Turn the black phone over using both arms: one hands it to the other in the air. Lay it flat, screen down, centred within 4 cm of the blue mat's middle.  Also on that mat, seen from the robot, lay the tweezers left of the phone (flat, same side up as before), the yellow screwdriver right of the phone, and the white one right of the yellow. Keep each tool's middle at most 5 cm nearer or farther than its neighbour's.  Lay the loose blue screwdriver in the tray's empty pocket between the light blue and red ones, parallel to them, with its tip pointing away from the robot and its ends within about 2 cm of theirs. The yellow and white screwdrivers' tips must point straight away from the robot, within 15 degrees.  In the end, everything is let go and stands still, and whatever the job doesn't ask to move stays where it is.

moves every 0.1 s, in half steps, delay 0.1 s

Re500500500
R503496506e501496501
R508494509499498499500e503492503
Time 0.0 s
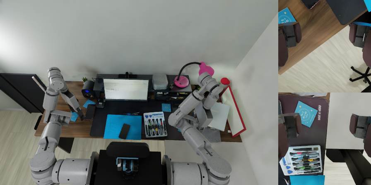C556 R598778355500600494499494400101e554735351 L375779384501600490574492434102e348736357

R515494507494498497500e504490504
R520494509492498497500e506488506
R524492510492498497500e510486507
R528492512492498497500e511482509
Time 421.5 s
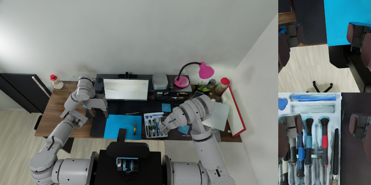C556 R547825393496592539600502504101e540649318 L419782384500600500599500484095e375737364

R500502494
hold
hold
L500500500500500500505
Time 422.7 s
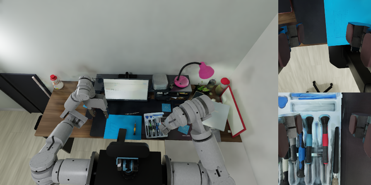C556 R547825392496592539600503504101e540649318 L419782384500600500599500484093e375737364

L500500500500500500506
hold
hold
hold
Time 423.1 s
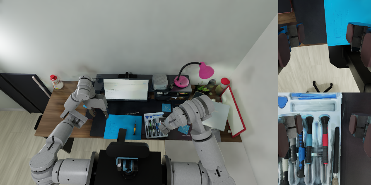C556 R547825392496592539600503504101e540649318 L419782384500600500599500484096e375737364

hold
hold
hold
hold
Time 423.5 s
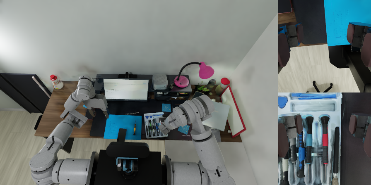C556 R547825392496592539600503504101e540649318 L419782384500600500599500484095e375737364

hold
hold
hold
L501500501500500500505
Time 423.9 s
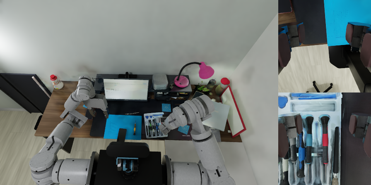C556 R547825392496592539600503504101e540649318 L419782384500600500599500484095e375737364

hold
hold
L500500500500500500506
hold
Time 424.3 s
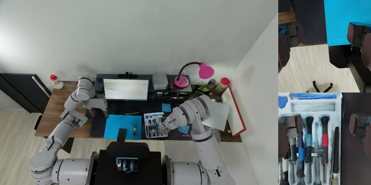C556 R547825392496592539600503504101e540649318 L419782384500600500599500484096e375737364

hold
L500500500500500500507
hold
hold
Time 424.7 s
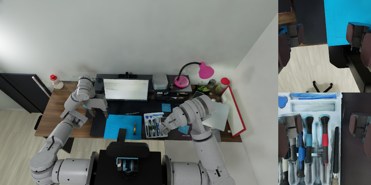C556 R547825392496592539600503504101e540649318 L419782384500600500599500484093e375737364

L500500500500500500505
hold
hold
L500500500500500500505
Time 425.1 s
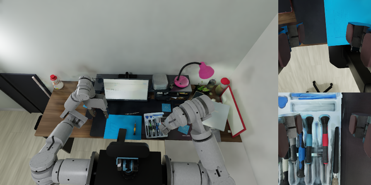C556 R547825392496592539600503504101e540649318 L419782384500600500599500484095e375737364

hold
hold
hold
hold
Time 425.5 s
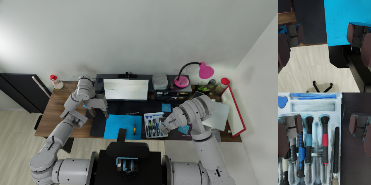C556 R547825392496592539600503504101e540649318 L419782384500600500599500484094e375737364

hold
hold
hold
L500500500500500500505
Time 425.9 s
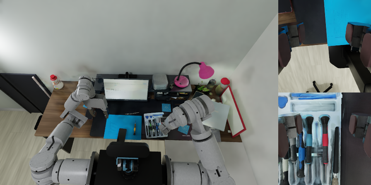C556 R547825392496592539600503504101e540649318 L419782384500600500599500484094e375737364

hold
hold
L500500500500500500506
hold
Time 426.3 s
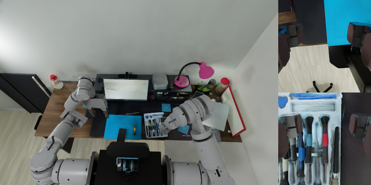C556 R547825392496592539600503504101e540649318 L419782384500600500599500484096e375737364

hold
L500500500500500500506
hold
hold
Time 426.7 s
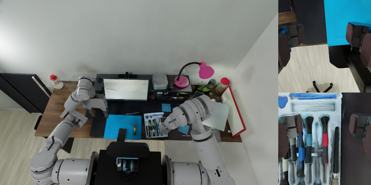C556 R547825392496592539600503504101e540649318 L419782384500600500599500484093e375737364

L500500500500500500507
hold
R499500501500500500500
R499502501
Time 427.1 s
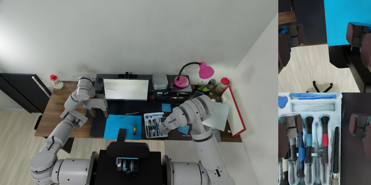C556 R547825392496592539600503504101e540649318 L419782384500600500599500484096e375737364

R499502499
R500500497
R500500497
R499500496
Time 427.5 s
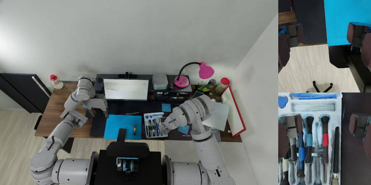C556 R547825392496592539600503504101e540649318 L419782384500600500599500484097e375737364

R499500496
R500500497
R501500496
R500502494
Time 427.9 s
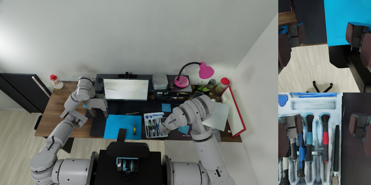C556 R547825391496592539600503505101e540649317 L419782384500600500599500484095e375737364

R499502496
R499500496
R499500496 L500500500500500500506
R500500497
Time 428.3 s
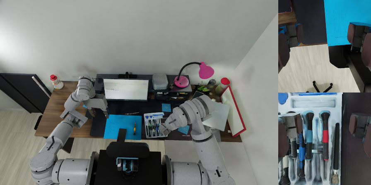C556 R547825390496592539600503505101e540649317 L419782384500600500599500484097e375737364

R501500496
R500502494 L500500500500500500506
R499502496
hold
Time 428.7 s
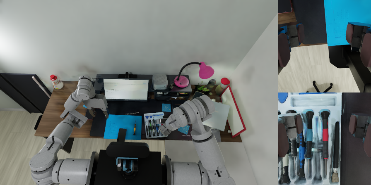C556 R547825389495592539600503505101e540649317 L419782384500600500599500484093e375737364

L500500500500500500506
hold
hold
L499500499500500500505
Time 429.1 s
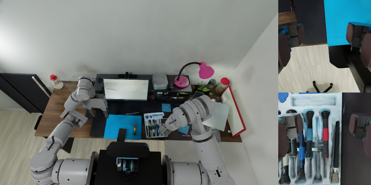C556 R547825389495592539600503505101e540649317 L419782384500600500599500484095e375737364

hold
hold
hold
hold
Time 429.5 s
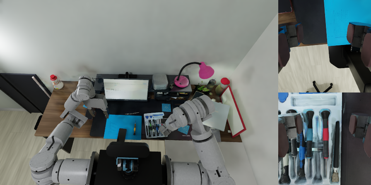C556 R547825389495592539600503505101e540649317 L419782384500600500599500484095e375737364

hold
hold
hold
L500500500500500500505
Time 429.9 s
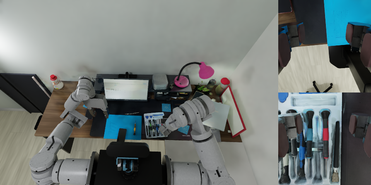C556 R547825389495592539600503505101e540649317 L419782384500600500599500484095e375737364

hold
hold
L500500500500500500506
hold
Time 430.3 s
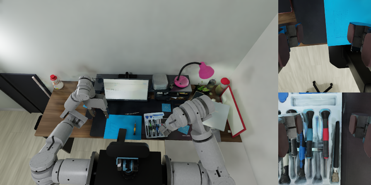C556 R547825389495592539600503505101e540649317 L419782384500600500599500484096e375737364

hold
L500500500500500500507
hold
hold
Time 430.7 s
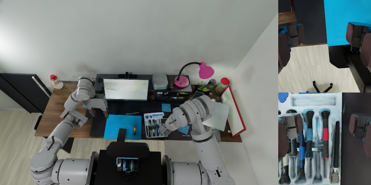C556 R547825389495592539600503505101e540649317 L419782384500600500599500484094e375737364

L500500500500500500505
hold
hold
L500500500500500500505
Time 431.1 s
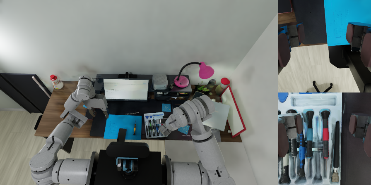C556 R547825389495592539600503505101e540649317 L419782384500600500599500484095e375737364

hold
hold
hold
hold
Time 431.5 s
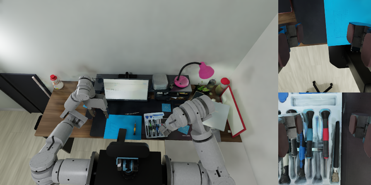C556 R547825389495592539600503505101e540649317 L419782384500600500599500484095e375737364

hold
hold
hold
L500500500500500500505
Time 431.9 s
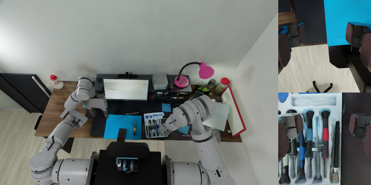C556 R547825389495592539600503505101e540649317 L419782384500600500599500484095e375737364

hold
hold
L500500500500500500506
hold
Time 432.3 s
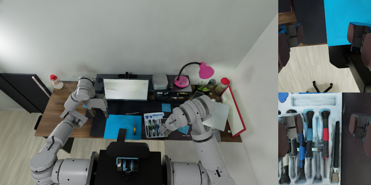C556 R547825389495592539600503505101e540649317 L419782384500600500599500484096e375737364

hold
L500500500500500500507
hold
hold
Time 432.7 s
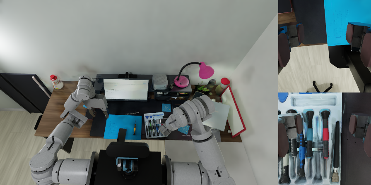C556 R547825389495592539600503505101e540649317 L419782384500600500599500484093e375737364

L501500501500500500505
hold
hold
L500500500500500500505
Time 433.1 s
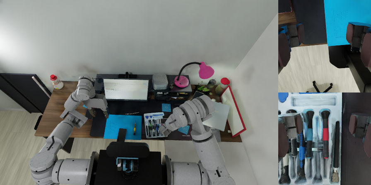C556 R547825389495592539600503505101e540649317 L419782384500600500599500484095e375737364

hold
hold
hold
hold
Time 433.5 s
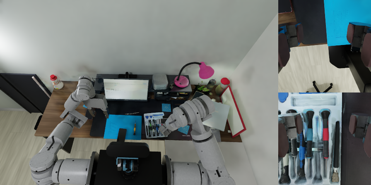C556 R547825389495592539600503505101e540649317 L419782384500600500599500484095e375737364

hold
hold
hold
L500500500500500500505
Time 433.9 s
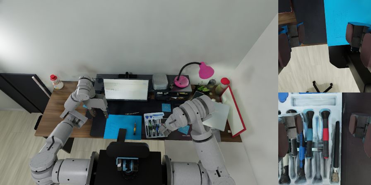C556 R547825389495592539600503505101e540649317 L419782384500600500599500484095e375737364

hold
hold
L500500500500500500506
hold
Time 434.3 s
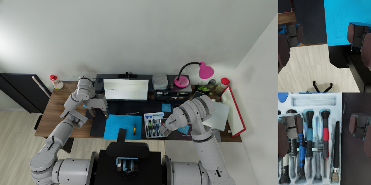C556 R547825389495592539600503505101e540649317 L419782384500600500599500484096e375737364

R500500503
R499502504 L500500500500500500507
hold
R501500499
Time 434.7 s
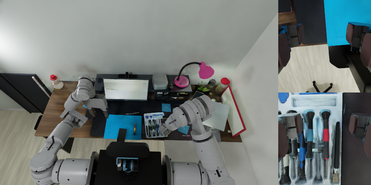C556 R546825389495592539600503505101e540649317 L419782384500600500599500484093e375737364

R500500497 L500500500500500500506
R500500497
R500500494
R500500494
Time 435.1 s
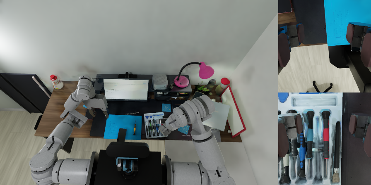C556 R546825389495592539600503505101e540649317 L419782384500600500599500484096e375737364

R501500496
R500500494
R500500494
R500502494
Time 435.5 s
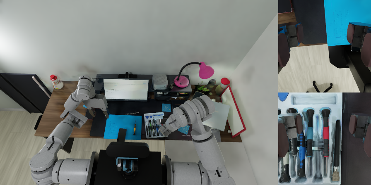C556 R547825388495592539600503505101e540649317 L419782384500600500599500484095e375737364

R500502494
R500500494
R500500494
R500500494 L500500500500500500505
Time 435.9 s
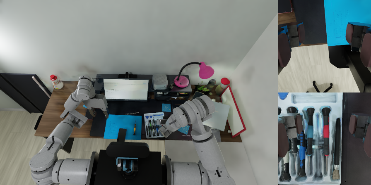C556 R547825387495592539600504505101e540648317 L419782384500600500599500484095e375737364

R500500494
R500500494
R500500494 L500500500500500500506
R500500494
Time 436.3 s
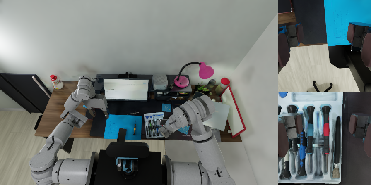C556 R547825387495592538600504505101e540648316 L419782384500600500599500484096e375737364

R500500494
L500500500500500500507
hold
hold
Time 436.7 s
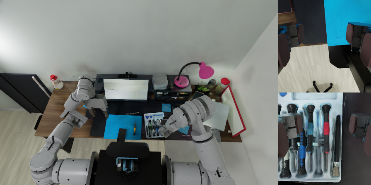C556 R547825386495592538600503505101e540648316 L419782384500600500599500484093e375737364

L500500500500500500506
hold
hold
hold
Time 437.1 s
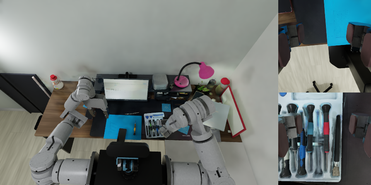C556 R547825386495592538600503505101e540648316 L419782384500600500599500484096e375737364

hold
hold
hold
hold
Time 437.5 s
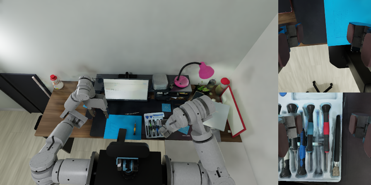C556 R547825386495592538600503505101e540648316 L419782384500600500599500484095e375737364

hold
hold
hold
L500500500500500500505
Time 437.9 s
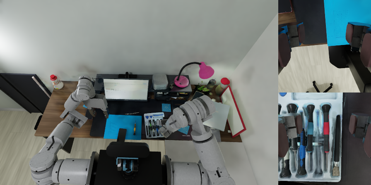C556 R547825386495592538600503505101e540648316 L419782384500600500599500484095e375737364

hold
hold
L500500500500500500506
hold
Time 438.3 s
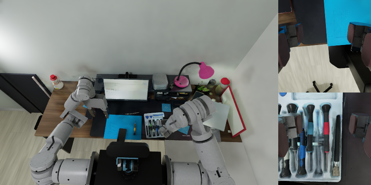C556 R547825386495592538600503505101e540648316 L419782384500600500599500484098e375737364

hold
L500500500500500500507
hold
hold
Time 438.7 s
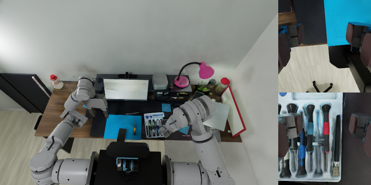C556 R547825386495592538600503505101e540648316 L419782384500600500599500484093e375737364

L500500500500500500506
hold
hold
hold
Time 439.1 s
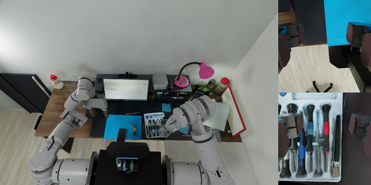C556 R547825386495592538600503505101e540648316 L419782384500600500599500484096e375737364

hold
hold
hold
hold
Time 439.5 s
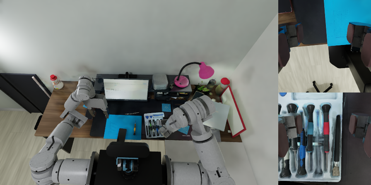C556 R547825386495592538600503505101e540648316 L419782384500600500599500484095e375737364

hold
hold
hold
L500500500500500500505
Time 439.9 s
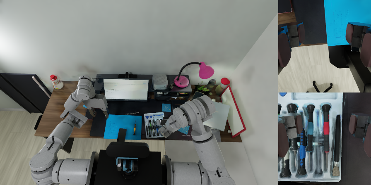C556 R547825386495592538600503505101e540648316 L419782384500600500599500484095e375737364

hold
hold
L500500500500500500506
hold
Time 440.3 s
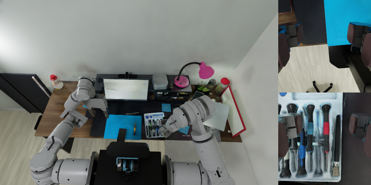C556 R547825386495592538600503505101e540648316 L419782384500600500599500484096e375737364

hold
L500500500500500500507
hold
hold
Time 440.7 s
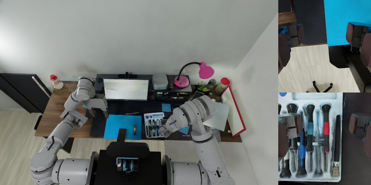C556 R547825386495592538600503505101e540648316 L419782384500600500599500484093e375737364

L500500500500500500505
hold
hold
L500500500500500500505
